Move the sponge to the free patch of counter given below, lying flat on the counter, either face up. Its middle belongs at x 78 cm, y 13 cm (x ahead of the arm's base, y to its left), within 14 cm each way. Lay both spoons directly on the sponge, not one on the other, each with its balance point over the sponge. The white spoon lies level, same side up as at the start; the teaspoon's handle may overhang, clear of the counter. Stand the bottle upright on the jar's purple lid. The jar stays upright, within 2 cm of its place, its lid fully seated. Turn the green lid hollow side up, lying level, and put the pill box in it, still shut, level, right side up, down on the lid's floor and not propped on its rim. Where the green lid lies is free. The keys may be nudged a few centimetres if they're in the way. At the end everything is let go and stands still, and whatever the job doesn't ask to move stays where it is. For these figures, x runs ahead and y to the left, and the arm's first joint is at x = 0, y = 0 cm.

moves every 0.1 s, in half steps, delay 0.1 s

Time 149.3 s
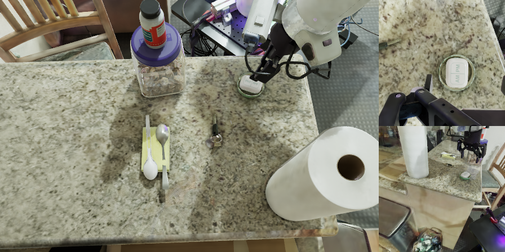C567 R534654353472596510532500595086e561555461

hold
hold
hold
hold
hold
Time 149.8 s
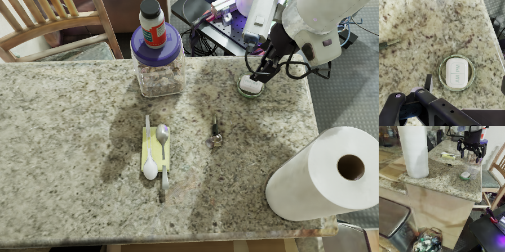C567 R534654353472596510532500595086e561555461

done
